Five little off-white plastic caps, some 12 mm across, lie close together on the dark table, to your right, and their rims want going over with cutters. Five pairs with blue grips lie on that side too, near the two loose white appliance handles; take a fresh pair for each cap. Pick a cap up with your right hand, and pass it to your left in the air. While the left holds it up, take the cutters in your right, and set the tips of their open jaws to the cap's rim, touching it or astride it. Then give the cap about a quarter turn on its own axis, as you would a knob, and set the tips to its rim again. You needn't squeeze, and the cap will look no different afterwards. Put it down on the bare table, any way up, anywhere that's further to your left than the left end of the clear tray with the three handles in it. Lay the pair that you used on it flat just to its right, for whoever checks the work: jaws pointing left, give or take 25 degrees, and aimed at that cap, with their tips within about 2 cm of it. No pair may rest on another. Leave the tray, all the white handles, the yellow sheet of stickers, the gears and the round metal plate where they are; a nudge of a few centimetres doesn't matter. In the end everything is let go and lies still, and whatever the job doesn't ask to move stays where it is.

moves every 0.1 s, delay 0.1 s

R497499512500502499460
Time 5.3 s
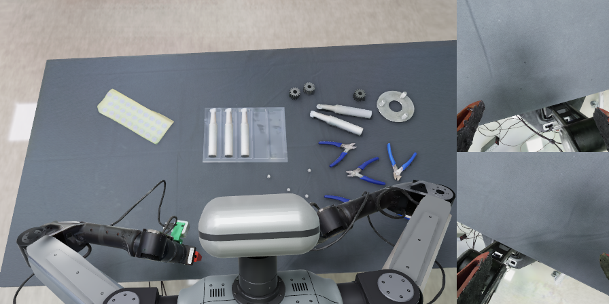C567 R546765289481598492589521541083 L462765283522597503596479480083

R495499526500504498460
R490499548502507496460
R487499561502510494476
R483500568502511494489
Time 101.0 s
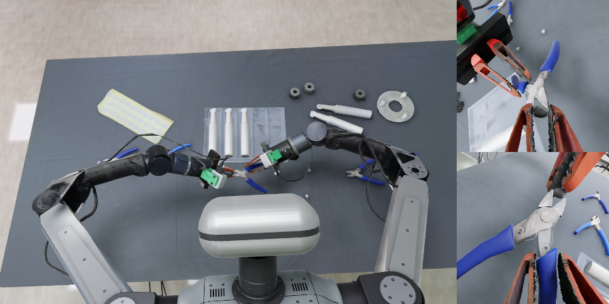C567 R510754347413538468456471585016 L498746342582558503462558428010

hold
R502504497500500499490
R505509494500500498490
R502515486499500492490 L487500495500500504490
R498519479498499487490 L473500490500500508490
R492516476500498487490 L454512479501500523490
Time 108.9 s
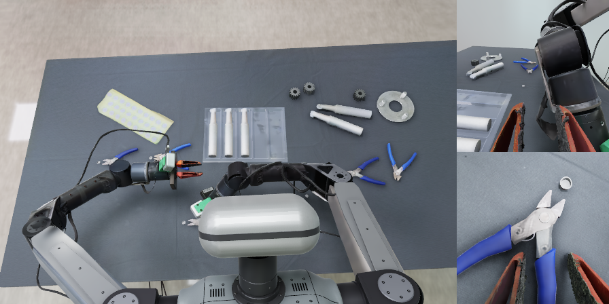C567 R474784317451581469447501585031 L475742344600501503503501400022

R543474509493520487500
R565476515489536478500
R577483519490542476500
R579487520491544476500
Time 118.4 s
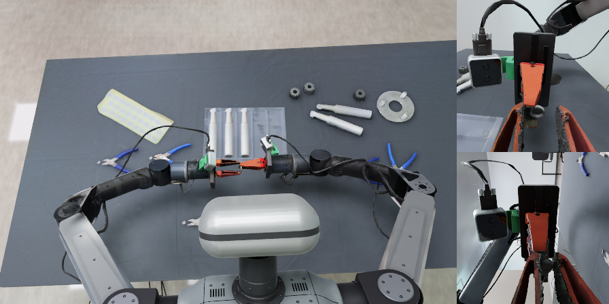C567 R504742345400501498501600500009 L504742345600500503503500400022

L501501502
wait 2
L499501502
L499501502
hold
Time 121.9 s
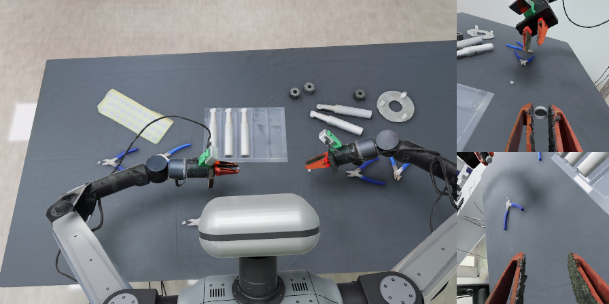C567 R560751348414550492529563572031 L502744344599516503507477403010

R577511510525483479500 L495499500491498509490
R576511510523481480500 L495499500491498509490
R575511509522479480500 L495499500491497509490
R575513509520477479500 L496499500492497509490
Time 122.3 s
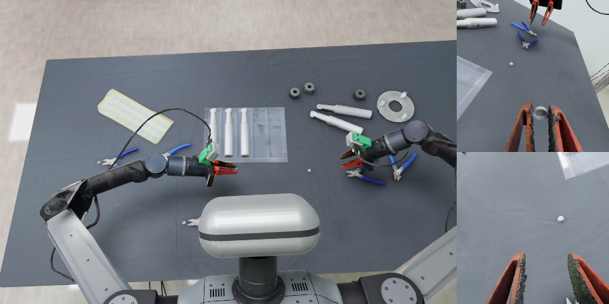C567 R589756352433574492516525596031 L500745344596530503514462409010

R574514508518475479500 L496500499492497509490
R573516508515473480500 L496500498492496509490
R572517506513472480500 L496500497491496509490
R570520507511471479500 L496501497490496510490
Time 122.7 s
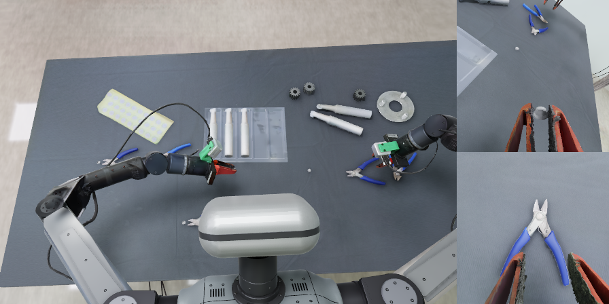C567 R620763356460591493479498598031 L499746344591541504526450417010

R566522506508469479500 L496502498490495511490
R553524505505474483500 L498501497492496509490
R540525502502480487500 L499501497494497508490
R523522501500490493500 L500501497496498506490
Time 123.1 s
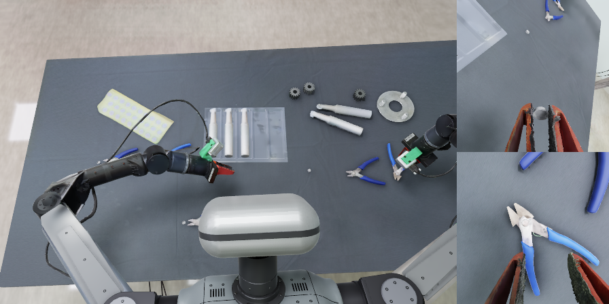C567 R645770359488599495440497580031 L497747343585553503539442428010

R511520501499498498500 L501500497498499504490
R504513501 L500500497
R499507500
R498502500
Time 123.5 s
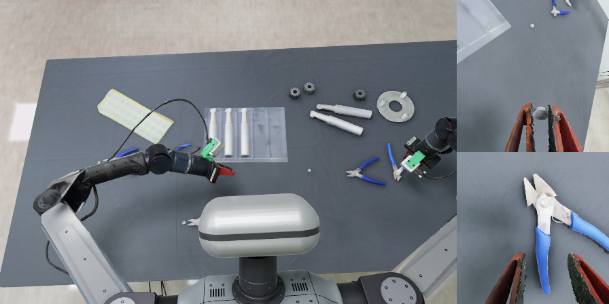C567 R650776360493600495436499577031 L498747343582557503543442431010

hold
hold
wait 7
R501510500
R501519499500502500500
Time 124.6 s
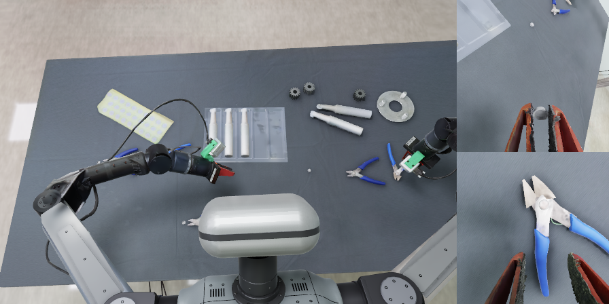C567 R650777360492600495436499577031 L498747342582557503543442431010

R500523497
R499522497
R500515498
R500509499
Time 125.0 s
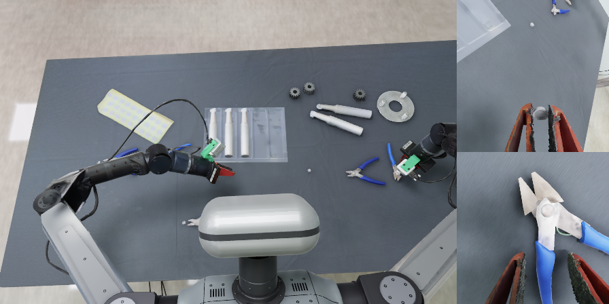C567 R650784360492600495437499578031 L497747342582557503543442431010

R500504500
hold
hold
hold
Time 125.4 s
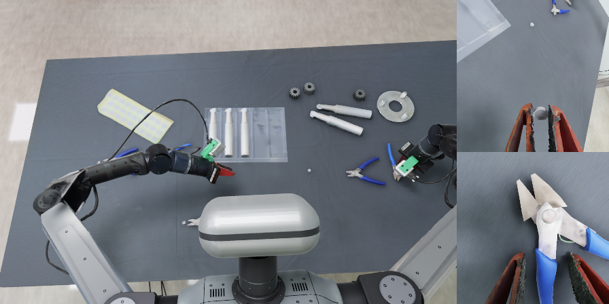C567 R649786359492600495437499578031 L497747342582557503543442431010

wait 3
R501500500500500500468
R501500500500500500468
R500500500500500500483
R500500500500500500486
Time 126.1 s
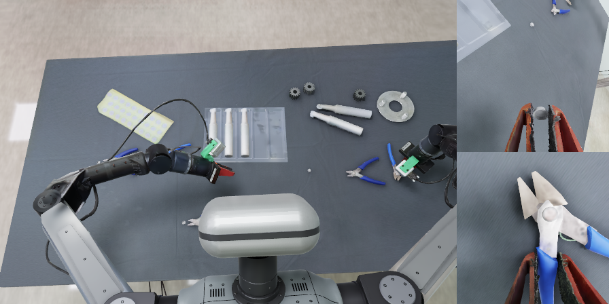C567 R650786359492600495437499578015 L497747342582557503543442431010

R500500500500500500486
R500500500500500500486
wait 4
R498486500
R495471499
R479453498
R469442496
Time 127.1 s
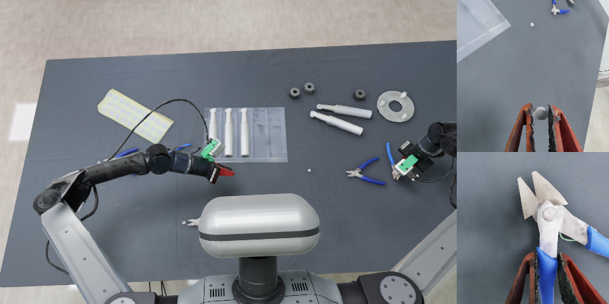C567 R646780358492599493438500578015 L497747342582557503543442431010

R452447494502506503490
R444457493502513505490
R437470490500516508490
R433477490500519510490
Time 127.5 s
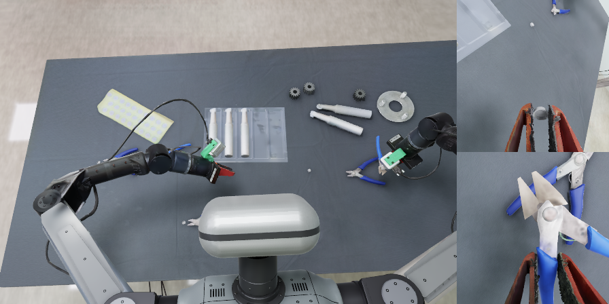C567 R626763355486599495450498587015 L497747342582557503543442431010

R431483490499521511490
R429487489497521512490
R428491490495521513490
R427494490495521513490
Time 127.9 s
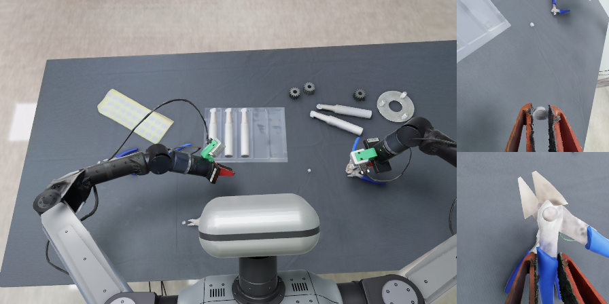C567 R598757350470595498483496598015 L497747342582557503543442431010

R424497489494520513490
R424500487492519513490
R424502487491518513490
R423502487491516513490
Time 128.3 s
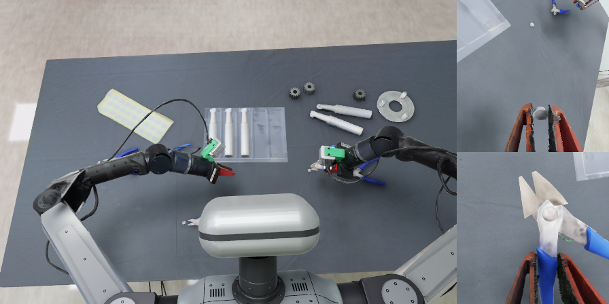C567 R573756347454589501514505599015 L497747342582557503543442431010

R422503486491514512490
R422503486491513512490
R421503486493509510490
R420503485495506507490
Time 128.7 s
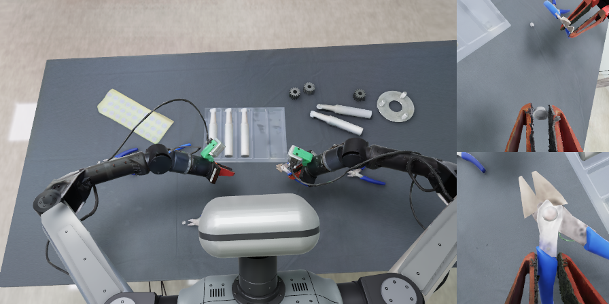C567 R541757342440580504539525589015 L497747342582557503543442431010

R430501486497501505490
R440499487499496503490
R459498492500497501490
R471497496
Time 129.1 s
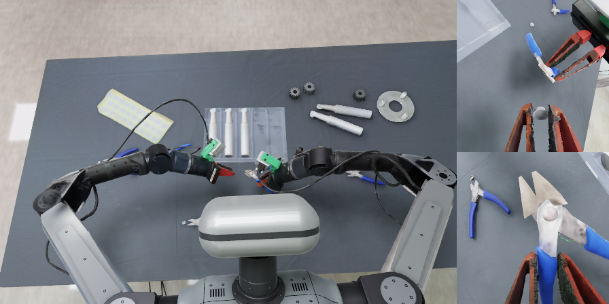C567 R517758337436577503541531586015 L497747342582557503543442431010

R485497498
R495498500
R500499502
R500499502
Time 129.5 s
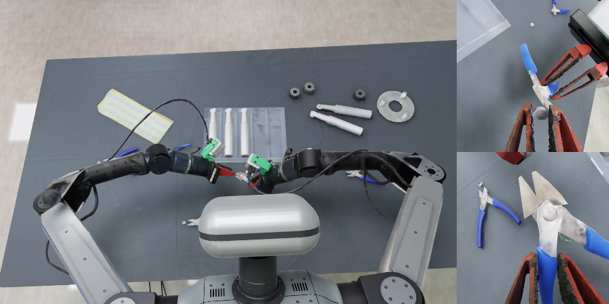C567 R512757336436577502540531586015 L497747342582557503543442431010

R500499502
R500499502
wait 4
R498498500
R495497501
R494497501
R495497500
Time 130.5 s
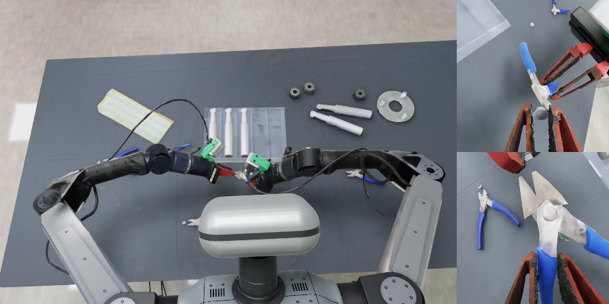C567 R511756336436577503540531586014 L497747342582557503543442431010

R497498500
R497498500
R497498500
R498499499
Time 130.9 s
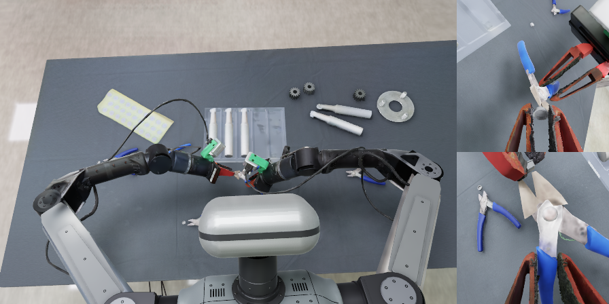C567 R511756336436577503540530586014 L497747342582557503543442431010

R498499499
R498499499
R498499499
R498499499
R498499499
R498499499
hold
R503502500
R507505500
R510507499 L501500500510507500490
R512508500 L501500500519514500490
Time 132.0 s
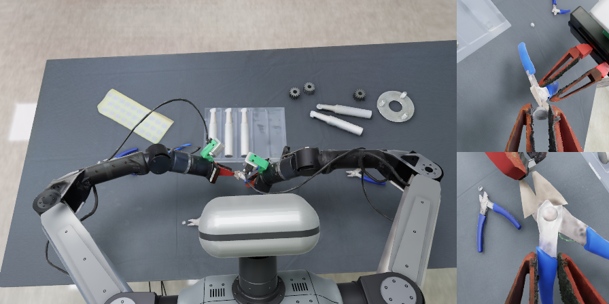C567 R510756336435576503539530587014 L497747342582558503543442431010

R511506501 L500500500531522500490
R508504500 L500500500540528500490
R506503500 L500500500542530500490
R505503500 L499500500542530500490
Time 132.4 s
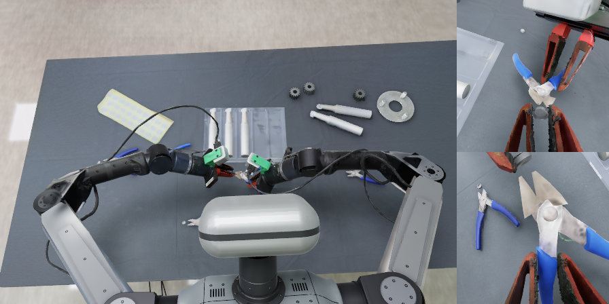C567 R512757336435576503539530587014 L498747342582558503511489401010

R505502500 L499500500542529500490
R504502500 L499501500541528500490
R503501500 L499501500531522500490
L498501500520515500490
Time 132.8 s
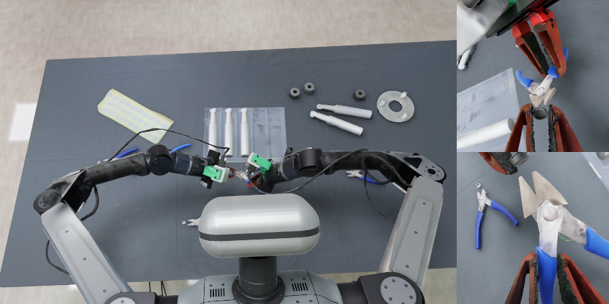C567 R512757336435576503539530587014 L499746342582558503469548418010

L498500500509507500490
hold
L498501501
L498501501
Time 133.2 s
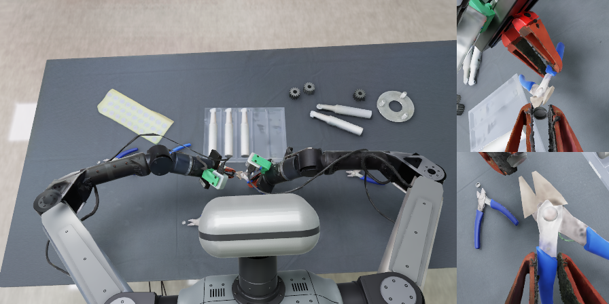C567 R512757336435576503540530587014 L499746342582558502461558429010

L498501501
L498501501
hold
hold
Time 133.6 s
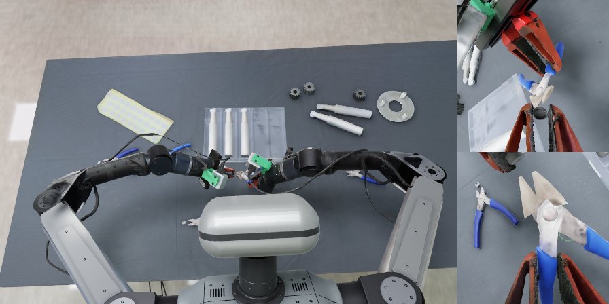C567 R513758336436577503540530587014 L498746342582558502461558428010

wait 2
R496498501
R493495501
R492494501
R491493500
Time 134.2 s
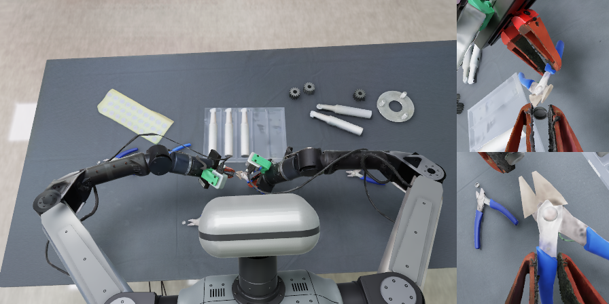C567 R512757336436577503541531586014 L498746342582558502461558428010

R493495500
R494496500
R496497500
R496497500
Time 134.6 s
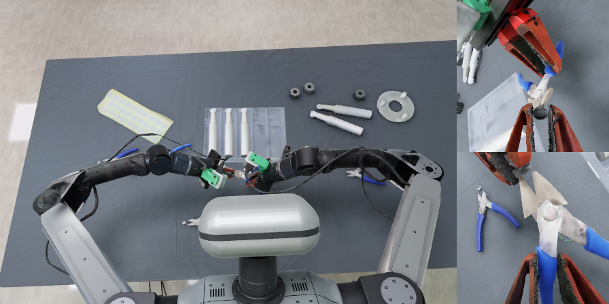C567 R511756337436577503541531586014 L498746342582558502461558428010

R496498500
R496498500
R496498500
R497498500
R497498500
R498498500
R498498500
R498498500
R498498500
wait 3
R501502500
R504504500500500499490
R505510499500500494490 L487498496
R505515499500500490490 L473497492500500501490
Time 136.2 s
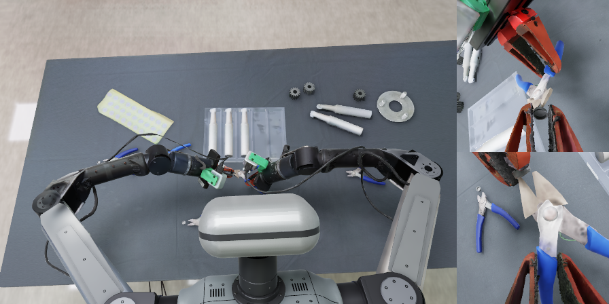C567 R510756337436577503541530586014 L498746342582558503462558428010

R503517499500500487490 L449501486500498508490
R501517500500500487490 L433505481501498515490
R499516501500501487490 L426506479501499517490
R498516501500501487490 L427507479501498517490
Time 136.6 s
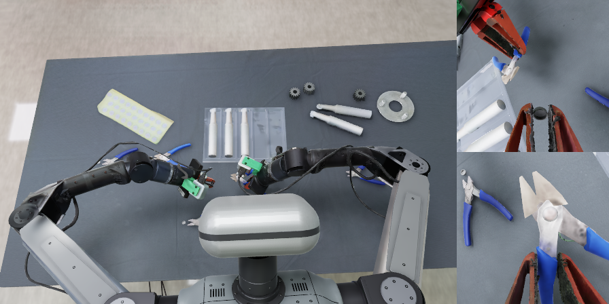C567 R510760336447585503543524587014 L483748335575566501455553428010

R497516500500500487490 L428510478502498517490
R496517500499501487490 L429511477501498517490
R495518499499501487490 L429512476501498517490
R494518499499501487490 L430513475501499517490
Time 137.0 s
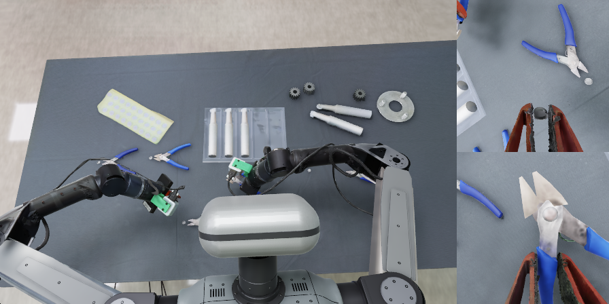C567 R507765336461592504546516587014 L456753324558582501444540428010

R494519498499501487490 L430515473500499517490
R493520498499500487490 L430516473500498517490
R494520498499500488490 L431518473501498517490
R494520498499501489490 L432519472500498517490
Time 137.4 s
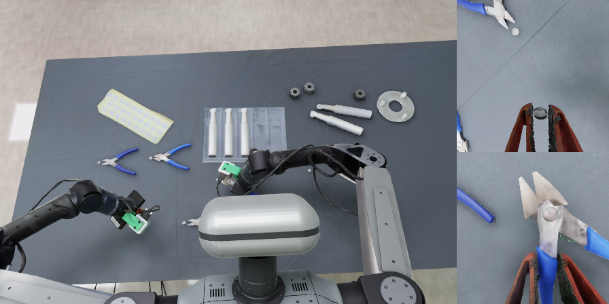C567 R503771337477597505549507587014 L426761312534594501435524428010

R496521498499501490490 L433521471500498516490
R497522497499500490490 L433522471500498516490
R499522497499500493490 L433525470499498516490
R500522497499500495490 L434528471499498515490
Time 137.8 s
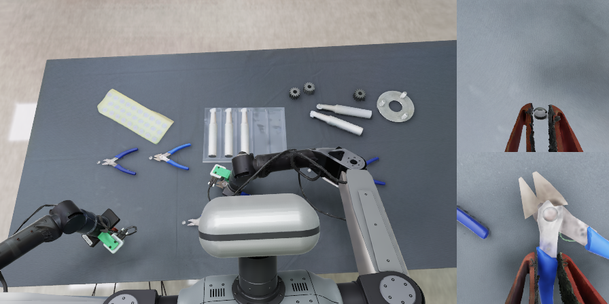C567 R499777337488599506549501587014 L401770301512599501431509428010

R504521498499501496490 L448527476499498509490
R506519498499501497490 L460525480500498505490
R508515499499501497490 L473521488
R509512499499501497490 L482519491
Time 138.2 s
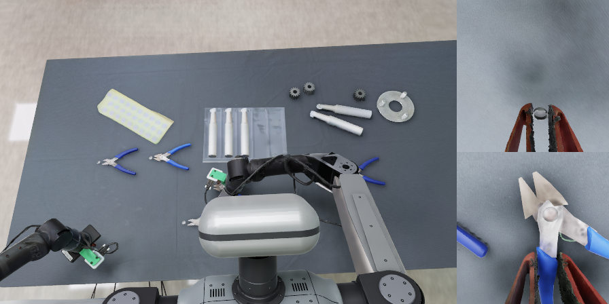C567 R497782336489599505549501587014 L383781292500600500431500427010

R509510499499501497490 L491513496
R509508500 L496509499
R509507500 L500504502
R509506500 L500501502
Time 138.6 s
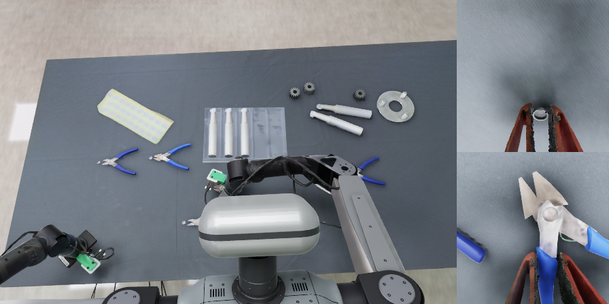C567 R497784336489599505549501587014 L379785290499600500432499427010

R509506500 L500499502
R509506500 L500499503
R509506500 L500499503
R508504500 L500499503
